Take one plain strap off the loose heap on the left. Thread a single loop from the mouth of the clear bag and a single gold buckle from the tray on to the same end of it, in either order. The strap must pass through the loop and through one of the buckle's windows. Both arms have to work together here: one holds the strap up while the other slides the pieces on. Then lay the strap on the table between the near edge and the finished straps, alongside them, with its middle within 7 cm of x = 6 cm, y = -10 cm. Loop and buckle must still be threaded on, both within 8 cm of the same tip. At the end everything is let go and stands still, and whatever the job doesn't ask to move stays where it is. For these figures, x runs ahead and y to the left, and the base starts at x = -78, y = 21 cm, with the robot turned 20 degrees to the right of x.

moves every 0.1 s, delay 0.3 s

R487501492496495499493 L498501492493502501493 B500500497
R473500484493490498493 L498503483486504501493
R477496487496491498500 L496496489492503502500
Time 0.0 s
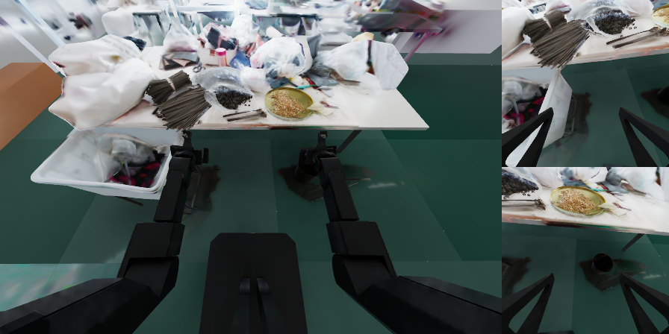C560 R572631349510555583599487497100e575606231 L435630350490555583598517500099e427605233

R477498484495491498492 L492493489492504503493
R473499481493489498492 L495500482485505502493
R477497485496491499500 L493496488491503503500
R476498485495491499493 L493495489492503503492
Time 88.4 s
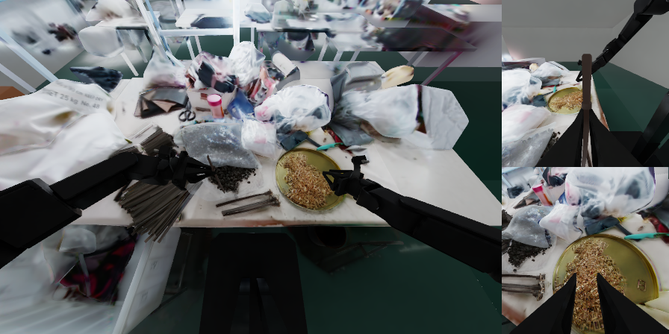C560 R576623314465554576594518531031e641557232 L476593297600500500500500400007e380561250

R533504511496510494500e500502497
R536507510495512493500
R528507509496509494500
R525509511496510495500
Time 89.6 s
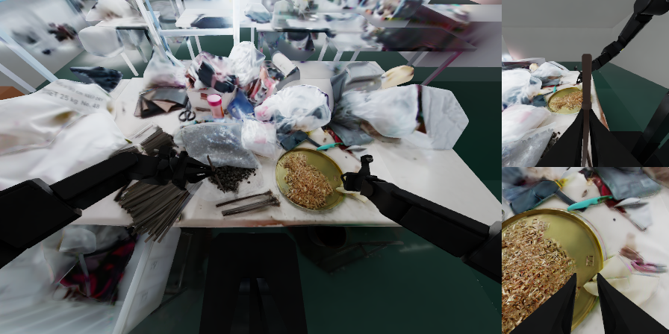C560 R605642317507577563600499490031e637563234 L476593297600500500500500400007e380561250

R501509507498505501500
R498507508499503501500
R500505508500503501500
R501503508500503501500
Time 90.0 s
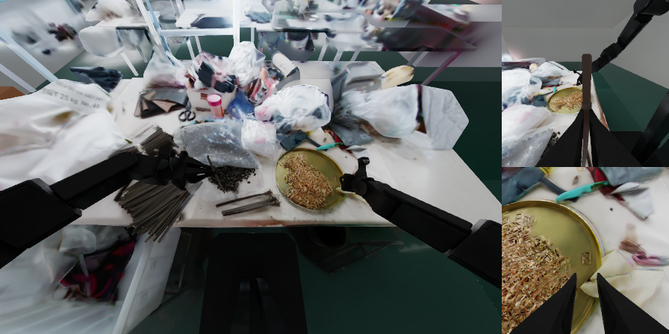C560 R607647317511580559599498484031e635567235 L476593297600500500500500400007e380561250

R501503507499503501500
R500502509500503501500
R500501509500503501500e495508502
R499499507
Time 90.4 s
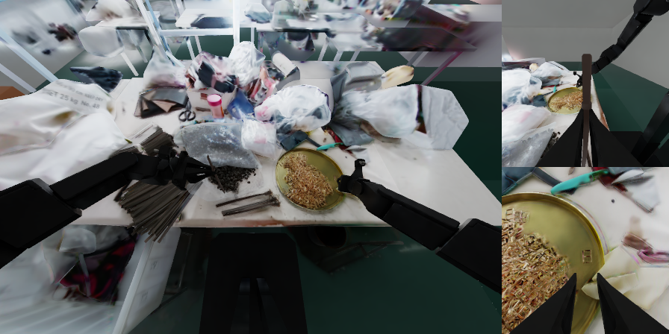C560 R606651317512582556598498481031e633570236 L476593297600500500500500400007e380561250

R501496508
R504494508
R504494508
R504494507
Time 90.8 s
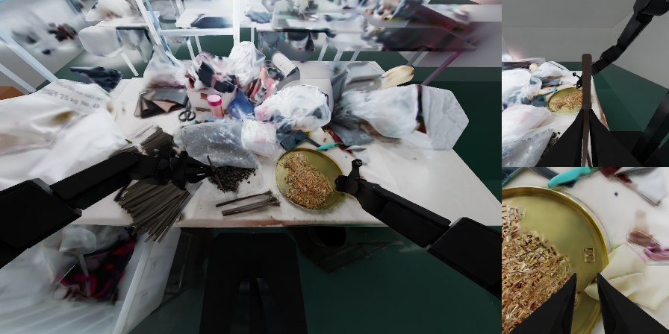C560 R605653317512583554598499479031e632572237 L476593297600500500500500400007e380561250

R503494507
R503496505
R502498503
R502498502
R501498502
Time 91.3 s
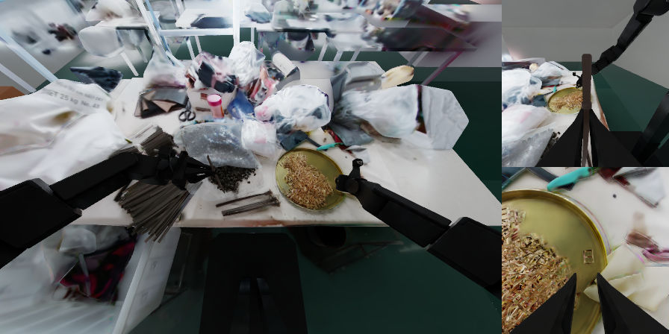C560 R606653317513583555598499478031e632572237 L476593297600500500500500400007e380561250

R500498502
R500499502
R500499502
R500499502
R500499502
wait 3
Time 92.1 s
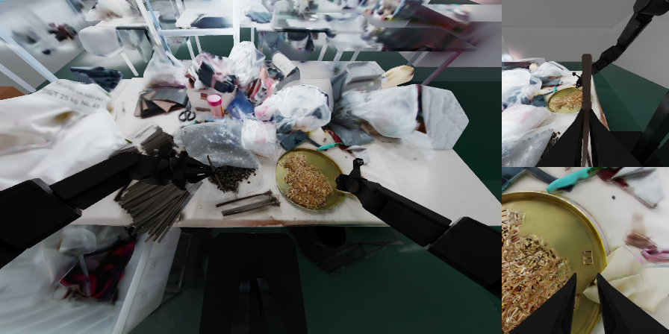C560 R606652318513583555598499478031e632572237 L476593297600500500500500400007e380561250

hold
R502504505500498499500
R504509510500497500500
R506512512500497499500
R504516509499498499500
R500514503
